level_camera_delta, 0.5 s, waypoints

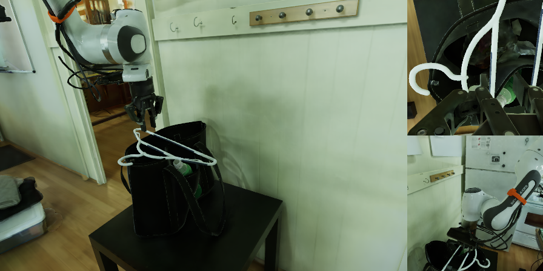R -207 272 768, -3 100 7, 68 -3 74, 36. Camera 197, -3 38 92, 100 8 0

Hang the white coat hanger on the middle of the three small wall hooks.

R499582507499500497501
